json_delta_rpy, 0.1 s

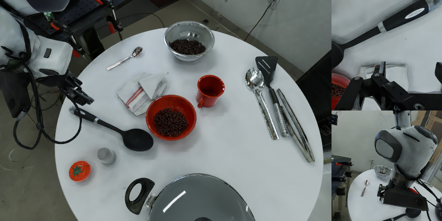R 440 -229 120, 5 24 -97, -98 18 0, 70. Camera 812 -285 579, -30 34 -89, 75 67 0

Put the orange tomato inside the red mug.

{"arm": {"position": {"x": 8.7, "y": -12.0, "z": 0.0}, "rotation": {"roll": -1.0, "pitch": 0.1, "yaw": 0.2}}}
